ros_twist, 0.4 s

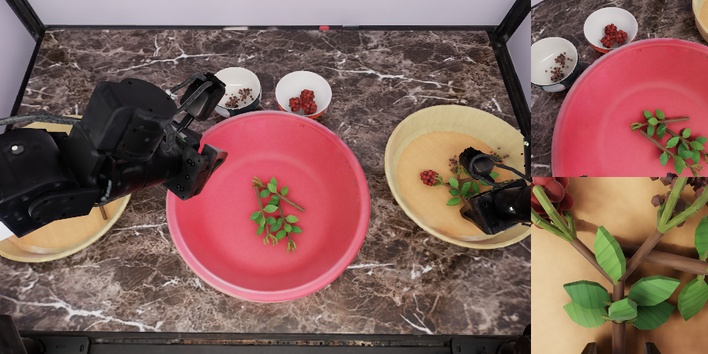R 265 -385 18, 29 14 -95, 41 -91 -1, 30. L 274 92 229, 56 -45 -69, -62 -78 1, 47. Camera -2 2 706, 44 1 -90, 1 -100 -1

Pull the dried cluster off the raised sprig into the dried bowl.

right_twist: {linear: {x: 0.001, y: -0.001, z: 0.001}, angular: {x: -0.01, y: 0.01, z: -0.01}}
right_gripper: {position: 0.000}
left_twist: {linear: {x: 0.000, y: 0.000, z: 0.000}, angular: {x: 0.00, y: 0.00, z: 0.00}}
left_gripper: {position: 0.048}
